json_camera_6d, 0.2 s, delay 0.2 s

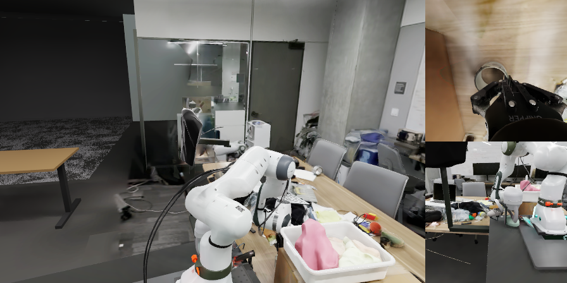R 378 648 1330, 0 97 25, -20 -25 95, 6. Camera 1029, 0 -96 -28
{"arm": {"position": [0.378, 0.648, 1.330], "rotation": [-0.980, 0.051, -0.193, -0.199, -0.249, 0.948], "gripper": 0.006}}

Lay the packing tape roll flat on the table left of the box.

{"arm": {"position": [0.379, 0.649, 1.331], "rotation": [-0.981, 0.048, -0.188, -0.194, -0.271, 0.943], "gripper": 0.004}}
